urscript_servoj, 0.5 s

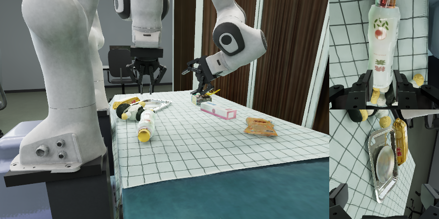R joints 2 23 10 -121 51 103 79, 412 22 159, -51 70 -49, -29 39 87, 85. L joints -14 -1 -49 -141 7 126 -13, 210 -109 166, 0 26 -97, -99 15 4, 25. Camera 105 -795 280, 23 94 -26, 97 -24 -1
servoj([0.0343, 0.4039, 0.1736, -2.1163, 0.8826, 1.7976, 1.3826]) # right
rq_move(0) # right
servoj([-0.2450, -0.0261, -0.8479, -2.4546, 0.1199, 2.1986, -0.2290]) # left
rq_move(180) # left

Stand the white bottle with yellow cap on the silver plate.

rq_move(1) # right
servoj([-0.2755, 0.0530, -0.8722, -2.3833, 0.2389, 2.1505, -0.3202]) # left
rq_move(181) # left
